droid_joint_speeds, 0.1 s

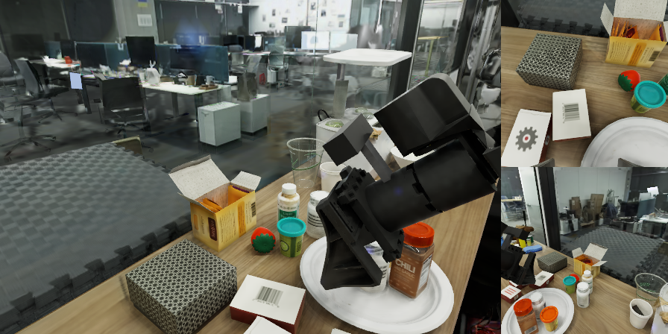R joints 5 101 75 -15 -5 -3, 468 55 94, 74 15 -66, 19 -98 -1, 72. Camera 341 381 374, 59 -71 -39, -77 -63 -1

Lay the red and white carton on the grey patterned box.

[0.09, 0.16, 0.09, 0.07, -0.03, -0.03, 0.02]
